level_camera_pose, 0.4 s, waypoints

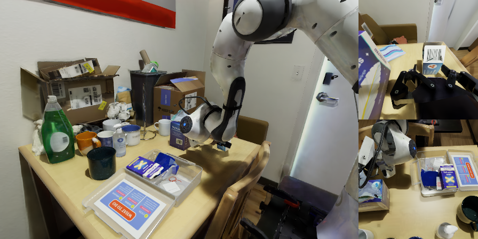R 250 417 861, 62 50 60, 70 -1 -72, 83. Camera 451, 2 32 95, 100 -5 0
R563604465562550560570499428083

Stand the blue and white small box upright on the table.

R538581442554567550554518418083
